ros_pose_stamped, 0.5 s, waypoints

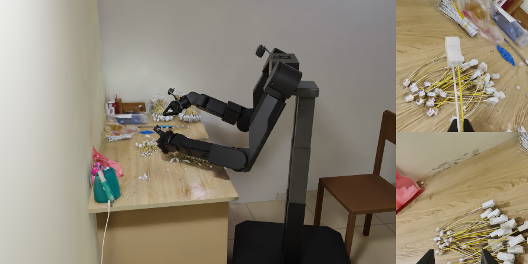R 579 -165 177, 79 46 -41, 24 -85 -47, 32. L 569 40 97, 72 -65 -26, -46 -72 53, 3. Camera 123 1777 798, 13 -93 -34, -99 -14 0
right_pose: {position: {x: 0.5792, y: -0.1647, z: 0.1773}, orientation: {x: -0.840, y: 0.009, z: -0.467, w: 0.277}}
right_gripper: {position: 0.0324}
left_pose: {position: {x: 0.5686, y: 0.0403, z: 0.0973}, orientation: {x: 0.790, y: -0.063, z: 0.484, w: 0.372}}
left_gripper: {position: 0.0032}

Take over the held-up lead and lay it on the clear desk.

right_pose: {position: {x: 0.4569, y: -0.2488, z: 0.1125}, orientation: {x: -0.897, y: -0.137, z: -0.404, w: 0.115}}
right_gripper: {position: 0.0337}
left_pose: {position: {x: 0.4857, y: 0.2228, z: 0.0882}, orientation: {x: 0.911, y: -0.159, z: 0.336, w: 0.178}}
left_gripper: {position: 0.0000}
